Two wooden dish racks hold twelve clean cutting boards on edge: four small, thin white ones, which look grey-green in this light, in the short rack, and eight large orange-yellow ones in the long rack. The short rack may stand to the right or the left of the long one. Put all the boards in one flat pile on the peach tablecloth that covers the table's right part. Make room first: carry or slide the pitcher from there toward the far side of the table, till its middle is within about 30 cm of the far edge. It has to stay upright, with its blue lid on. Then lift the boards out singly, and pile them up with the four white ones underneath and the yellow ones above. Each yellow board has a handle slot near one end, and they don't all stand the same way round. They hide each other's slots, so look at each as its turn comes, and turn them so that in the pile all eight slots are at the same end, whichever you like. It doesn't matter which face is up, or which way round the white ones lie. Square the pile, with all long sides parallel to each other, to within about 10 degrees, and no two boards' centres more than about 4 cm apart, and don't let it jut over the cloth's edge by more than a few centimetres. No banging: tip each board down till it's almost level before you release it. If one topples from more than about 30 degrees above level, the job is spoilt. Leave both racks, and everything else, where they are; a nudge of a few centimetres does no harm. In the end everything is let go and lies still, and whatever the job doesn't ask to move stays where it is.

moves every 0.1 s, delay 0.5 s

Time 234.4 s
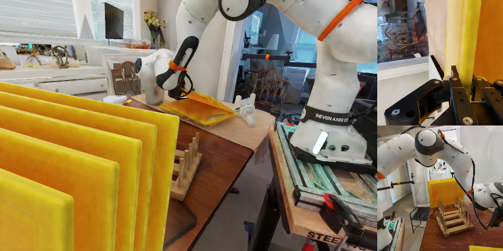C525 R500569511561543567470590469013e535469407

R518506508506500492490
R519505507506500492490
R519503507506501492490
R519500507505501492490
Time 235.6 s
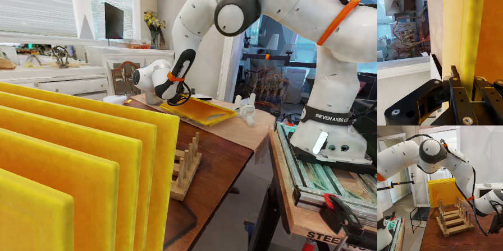C525 R500575512563536569475593474013e533478407

R500495499
R500495499
R500495499
R500495499
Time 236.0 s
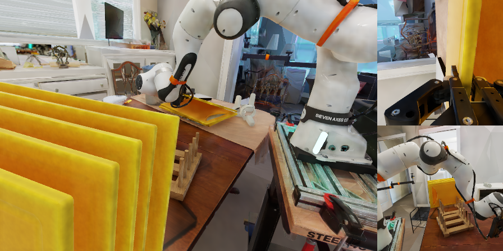C525 R504575514565532570479595477013e533479407

R500495499
R500495499
R499496499
R499497498
R499498498
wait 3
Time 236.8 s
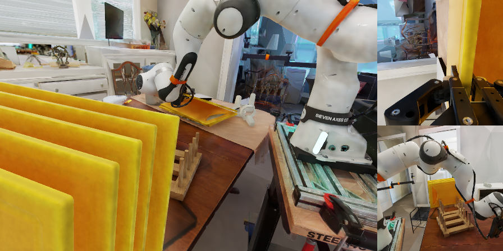C525 R504575514564531570479595477013e533479407

hold
hold
hold
R501500500500500499525
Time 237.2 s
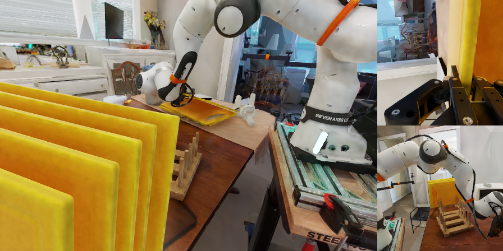C525 R504574514564532570479595477013e533478407

R501500500500500500525
R501500500500500500525
R499506499498500502516
R498510498497500502507
R497511498497500502500
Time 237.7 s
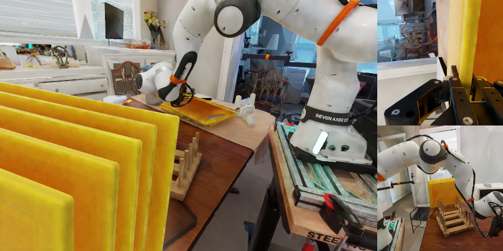C525 R504574514564531570479595477013e533478407

R497510498497500502500
R497510498498500502500
R497510498498500502500
R497508499
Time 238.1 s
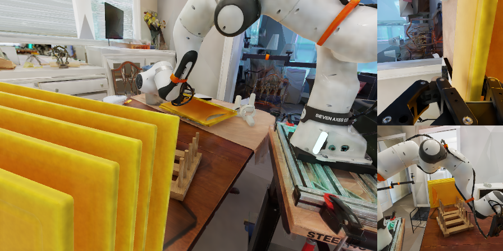C525 R505572514565528570481596479038e533478407

R498506500
R498504500
R496518499496500504500
R495532498492500508500
R496532498492500508500
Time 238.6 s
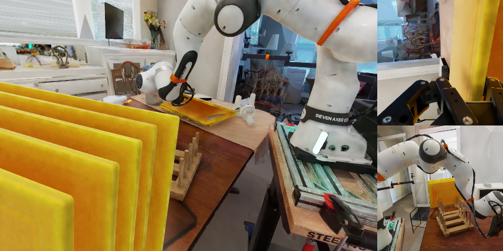C525 R505573514565531570480595477038e533478407

R496533498490500509500
R496534497489501510500
R492528492490501509500
R489521487493501507500
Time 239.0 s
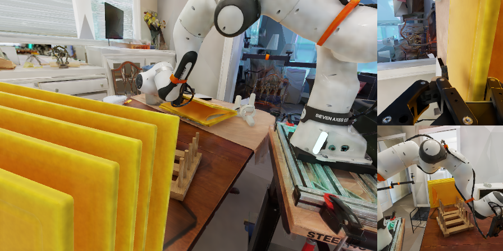C525 R504576513564533569478594475038e533478407

R485512482495501505500
R481506479496501504500
R479488478492501508500
R478471477488501511500
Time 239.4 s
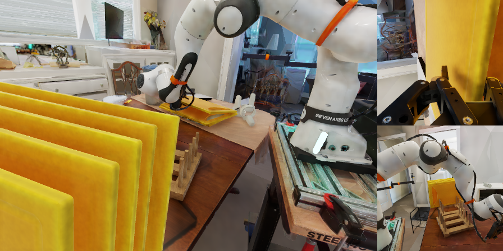C525 R502587511560546565469589465038e534479409

R481447479483501515500
R487429480480502517500
R499447484483502514500
R508473487487502509500
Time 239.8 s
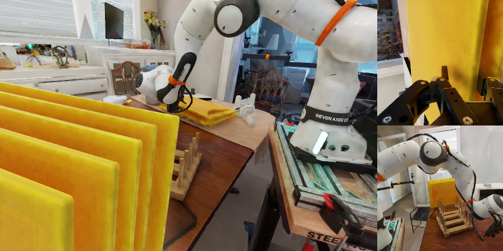C525 R497590506557552564465586461038e534478410

R512500488492501505500
R511517489495501503500
R509521491496501502500
R507517494497501502500
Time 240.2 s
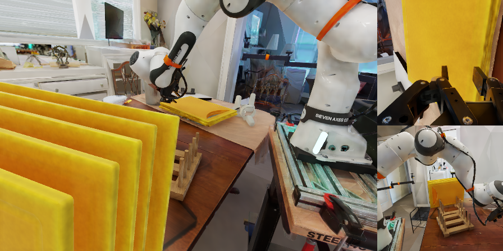C525 R488575502550565557456576452038e537466409

R504511498
R502504501
hold
hold
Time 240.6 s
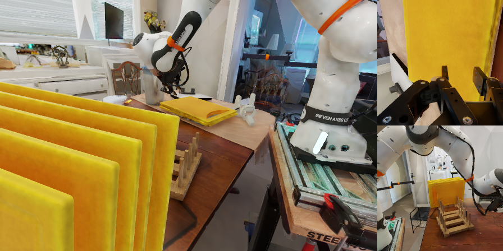C525 R489569500547572551452570446038e542456410

R499498499
R499498499
R499498499
hold
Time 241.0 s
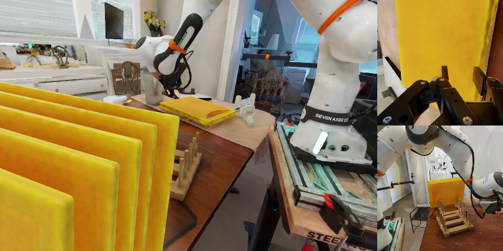C525 R491572499546573550451568445038e543456411

hold
hold
R495498492499500501500e500497497
R480491468496499504500e503488489
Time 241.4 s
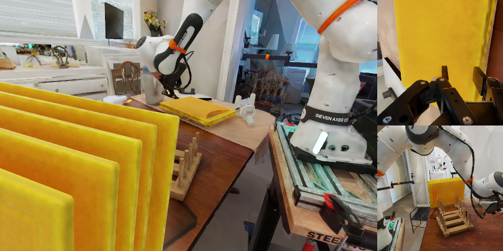C525 R490572499546574550450568446038e543456411

R459481432492497509500e508475477
R439466388487495515500e515460463
R454469406489495511500e514464467
R453457377486493514500e524454461
R457447347481492516500e536447457
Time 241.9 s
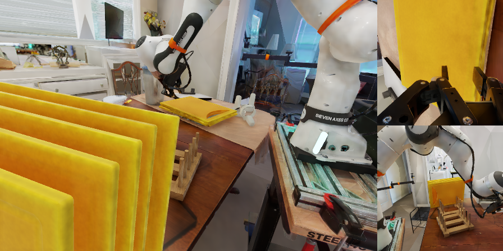C525 R489572497545575549449566445038e543454409

R473459380485494512500e531458468
R478445350482491513500e543452463
R494463400488494508500e533466476
R500450365483491511500e546461472
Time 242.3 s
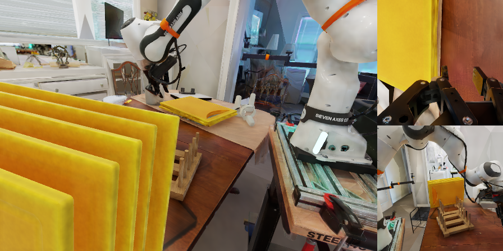C525 R469563467531586540444551435038e547446401

R512436332478488512500e560457471
R515449367483490509500e550466478
R533437354482487509500e562465480
R530460412488492506500e545476490
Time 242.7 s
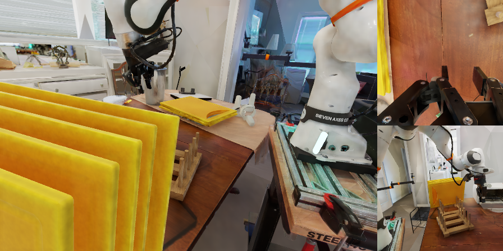C525 R457547422514596525444529423038e556434390

R542454396485490506500e553477492
R553450386484489507500e559478494
R543463413487491505500e545484497
R550462417488490505500e547486500
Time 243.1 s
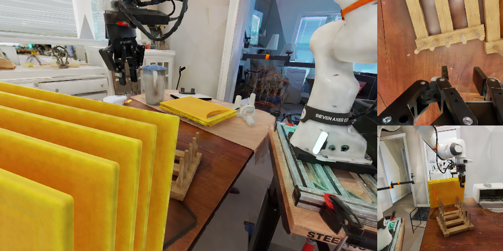C525 R458530375502600507451507413038e570424382

R547468435489492504500e542489503
R537477451491494503500e533493503
R522487473495496502500e521496503
R508496493498499502500
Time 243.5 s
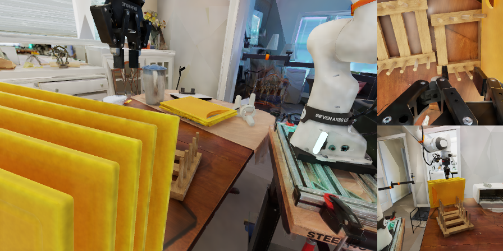C525 R469517345497600493459492409038e582418379

R498502503
R495504504
R495503503
R494502502
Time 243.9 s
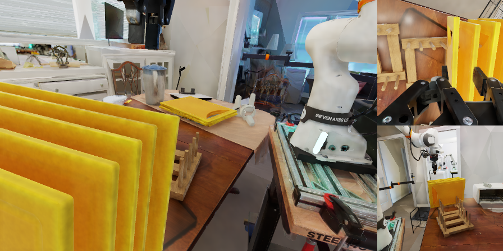C525 R483506322495598482468481407038e594414379

R495501502
R496501501
R497501500
R498501500
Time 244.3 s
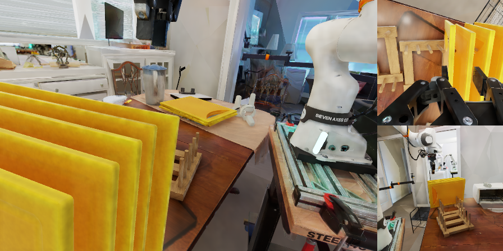C525 R485505321494598481469480407038e597414379

R499501499
R499501499
R499501499
R499501499
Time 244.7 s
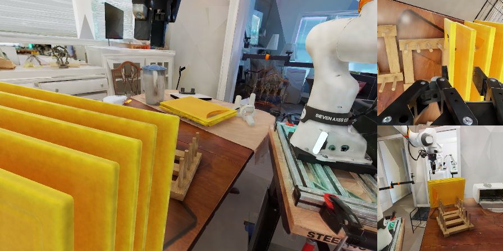C525 R484505322493598481468480408038e597414379

hold
hold
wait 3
R486503501
R472506504
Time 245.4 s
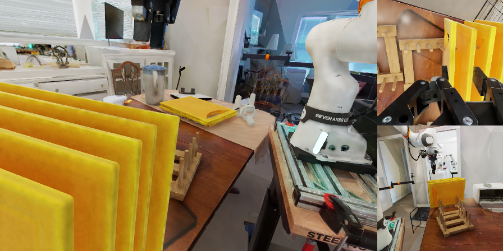C525 R484506322493598481468480408038e597414379

R460510507
R452513509500499499500
R449515509
R449516509
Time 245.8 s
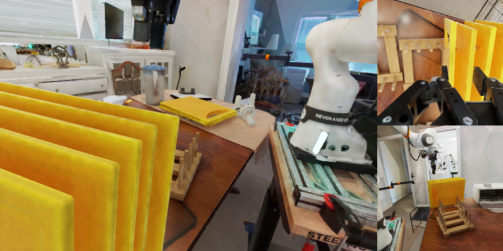C525 R484506322493598481468479407038e596414379

R450516508
R451515508
R452517508
R453520509
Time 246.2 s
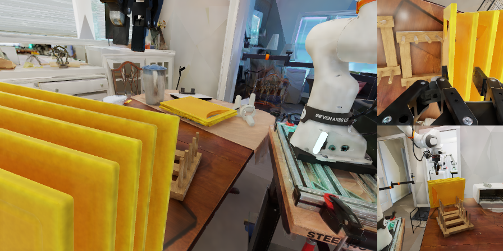C525 R473509325493598480469479407038e587416378

R455522509
R464530504
R472537500
R480536497
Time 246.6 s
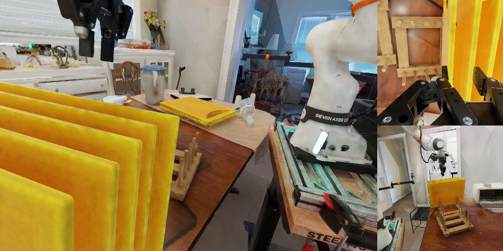C525 R459514327492598480469479407038e575421375

R486539494
R491540492
R495536491
R497532490
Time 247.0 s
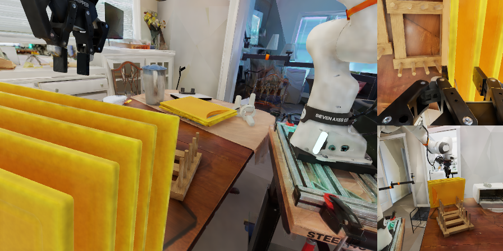C525 R448522329493598480469479407038e565427373

R499522492
R499514494
R500505496
R501501497
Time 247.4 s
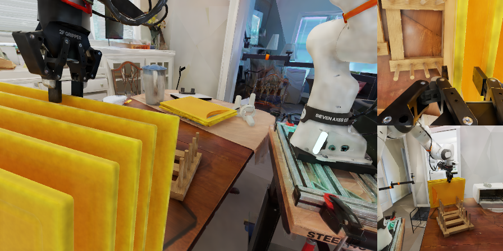C525 R445534328494598481469480407038e559432372

R501501497499500500462
R501501497499500500462
R501501497499500500464
R502501497499500499475
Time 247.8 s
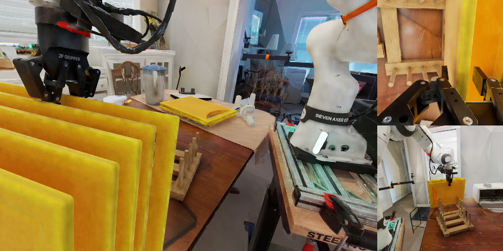C525 R444541327493598481469480407038e556434371

R502501497499500499485
R502501497499500499488
R502501497499500499488
R502501497499500499488
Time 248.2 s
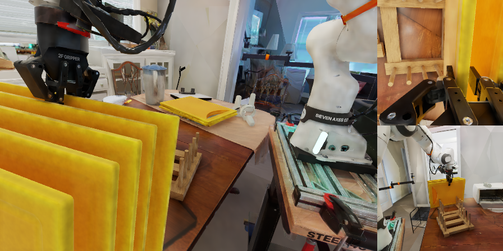C525 R444541326493598481469480407020e556435371

R502501497
R502501497
R502501497
R502501497
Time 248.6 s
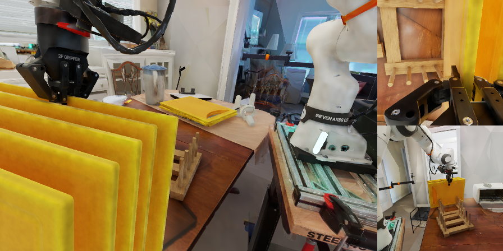C525 R444541326493598481469480407013e556435371

R502496498
R503491500
R504471504
R506450508
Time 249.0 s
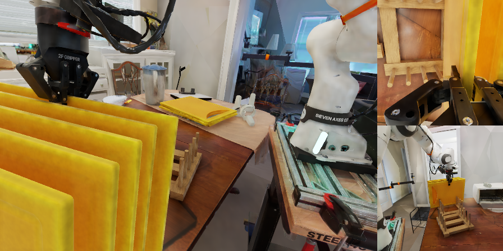C525 R444541326493598480469479407013e556434371

R507428513
R504429515
R502413520
R500427519500501503490
R502423521500502503490
R503418522500502503490
R503430520
R501443517500502503490
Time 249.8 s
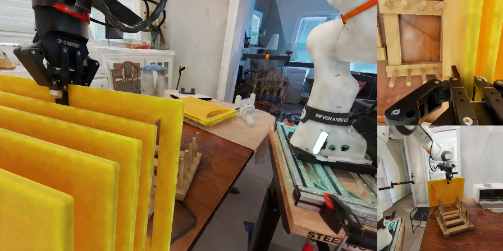C525 R446532326497598480470480407013e559432372

R500457515501502502490
R500467513
R499470512
R497469512501502503490
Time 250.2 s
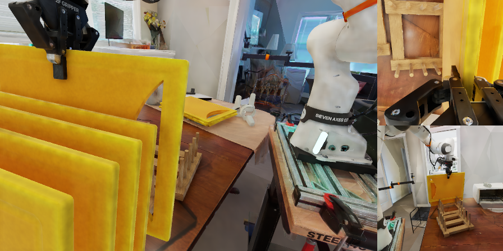C525 R447520328496598479470479407013e562429374

R497471512501502503490
R499477511
R501487508
R501497504
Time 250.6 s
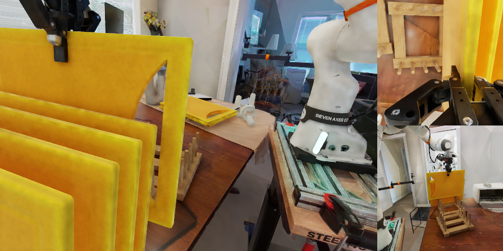C525 R448515329497598479470479407013e564427375

R500505501
R500508499
R499507498
R498505497
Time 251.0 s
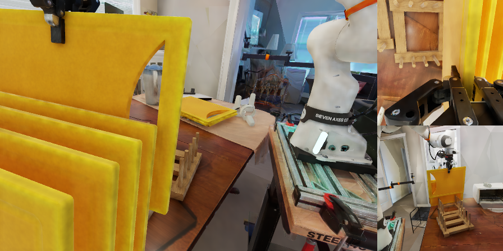C525 R447507332494598479470478407013e566426375

R497503497
R497501497
R496500498
R496499499
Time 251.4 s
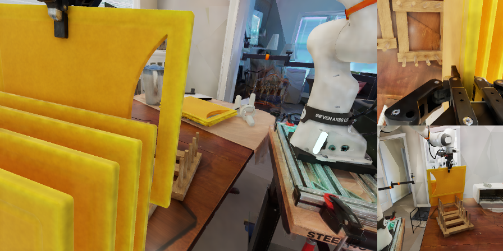C525 R448506333494598480469479407013e567425376

R496499500
R496499500
R497500500
R498500500
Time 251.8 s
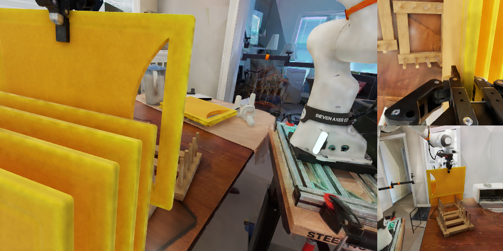C525 R448507333495598480469480407013e567425375

hold
hold
hold
R504497514502501499490
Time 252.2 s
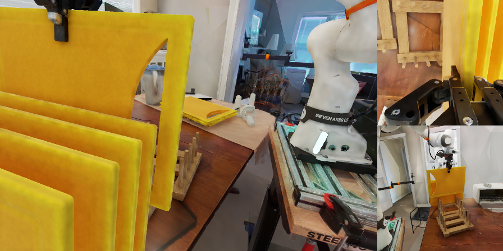C525 R447507332494598480469479407013e567425375

R508495529505502498490
R513492541507502497490
R515491538507502497490
R522489540507502495490
R526488542507502494490
R530489546508502494490
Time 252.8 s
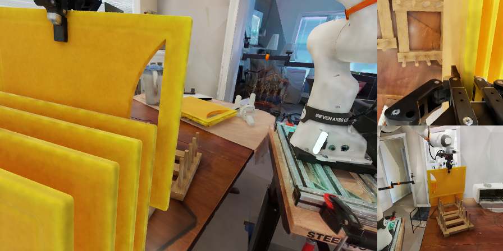C525 R447508334493598482468480407013e567425376

R528491539507502494490
R529492541507502494490
R530493543507502494490
R532494547508502494490
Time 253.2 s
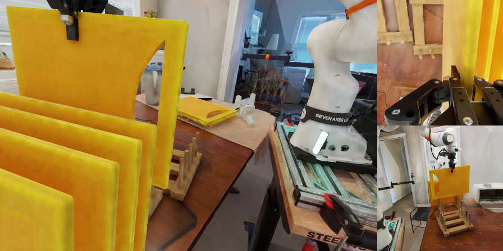C525 R447506346494599489466488407013e568425377

R529495539507502494490
R530496541507502494490
R531496542508502494490
R532497547509502493490
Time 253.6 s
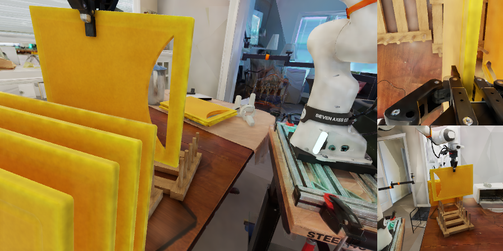C525 R450504356497600496463495407013e570423378

R530497539507502494490
R530498541507502494490
R530499543507502494490
R532499547509502493490
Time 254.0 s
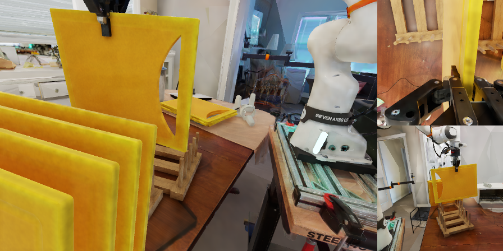C525 R454504369500600504460503408013e572422380

R530499539507502493490
R531500540507502493490
R531501541508502493490
R533502546509502493490
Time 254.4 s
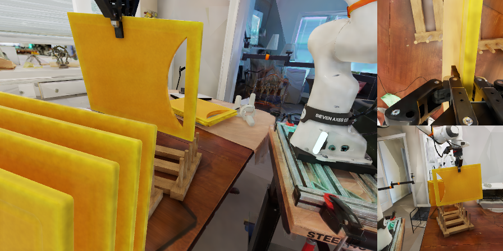C525 R457504381503599511458511410013e574421382

R530501538507501493490
R531501540507501493490
R532502542507501492490
R533502546508501492490
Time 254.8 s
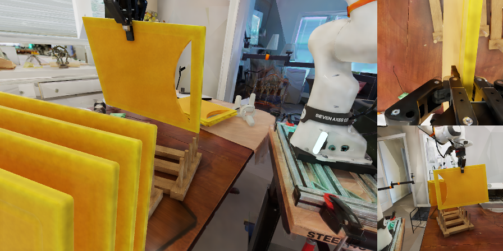C525 R460505391506598516456517412013e575420383

R530501537506501493490
R531502539507501492490
R531503541507501492490
R532505545508501492490
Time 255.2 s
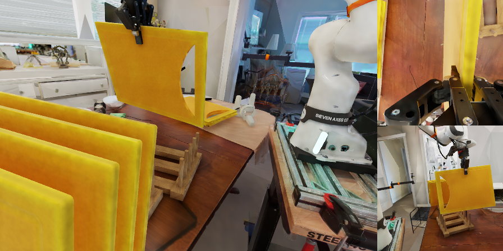C525 R464507404510597524453526415013e575420385

R529503538506501492490
R529505539506501492490
R528506541506501492490
R528508545507500492490
